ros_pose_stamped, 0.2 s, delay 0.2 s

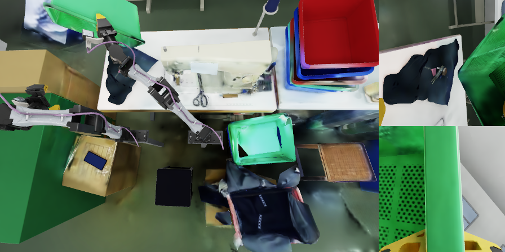R 471 251 401, 79 33 52, -23 -63 74, 11. L 132 481 326, 80 14 -58, 59 -12 80, 93. Camera -116 -205 952, 19 8 -98, 3 -100 -7
right_pose: {position: {x: 0.4714, y: 0.2507, z: 0.4007}, orientation: {x: 0.367, y: 0.324, z: 0.825, w: 0.282}}
right_gripper: {position: 0.0107}
left_pose: {position: {x: 0.1323, y: 0.4809, z: 0.3261}, orientation: {x: 0.643, y: 0.613, z: 0.382, w: 0.254}}
left_gripper: {position: 0.0930}

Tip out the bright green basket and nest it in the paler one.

right_pose: {position: {x: 0.4313, y: 0.2759, z: 0.3849}, orientation: {x: 0.290, y: 0.358, z: 0.829, w: 0.318}}
right_gripper: {position: 0.0000}
